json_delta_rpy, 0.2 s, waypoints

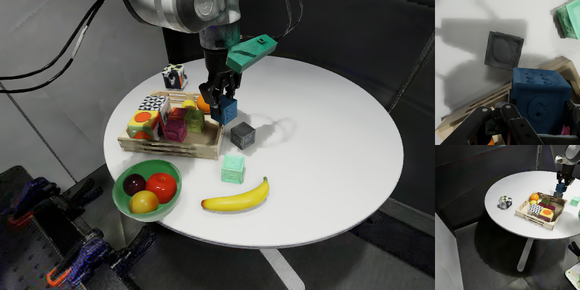R 625 -100 143, 2 -3 -100, -100 6 -2, 48. Camera 214 -417 498, 55 47 -69, 62 -79 -4

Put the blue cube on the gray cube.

{"arm": {"position": {"x": 23.2, "y": -18.0, "z": -10.0}, "rotation": {"roll": 2.1, "pitch": 1.6, "yaw": -5.0}, "grip": 0.08}}
